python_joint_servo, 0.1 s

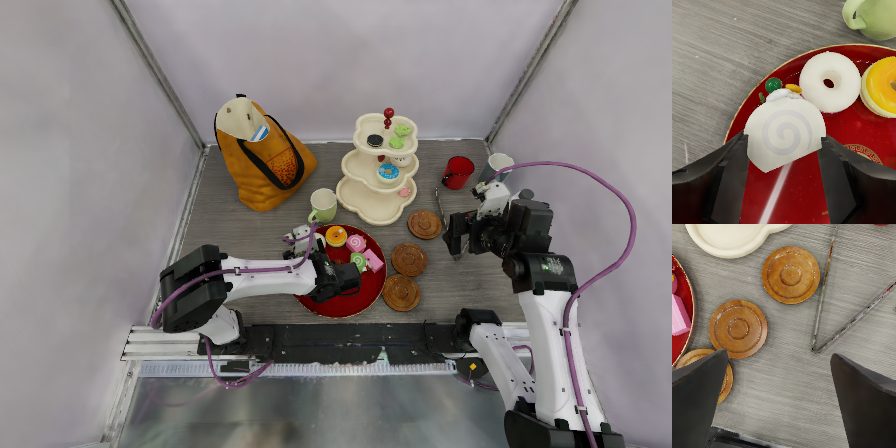R joints -5 40 49 -48 -15 -12, 217 -283 220, 77 20 -61, 25 -97 0, 82. L joints -70 93 53 -56 -60 -97, 206 121 94, 79 35 -50, 41 -91 0, 53. Camera -116 16 854, 50 2 -87, -1 -100 -2
right.servo_j([-0.089, 0.697, 0.858, -0.840, -0.266, -0.201])
right.gripper.move(0.082)
left.servo_j([-1.220, 1.623, 0.931, -0.983, -1.048, -1.700])
left.gripper.move(0.053)

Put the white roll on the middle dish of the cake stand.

right.gripper.move(0.083)
left.servo_j([-1.207, 1.596, 0.908, -0.884, -1.072, -1.574])
left.gripper.move(0.042)
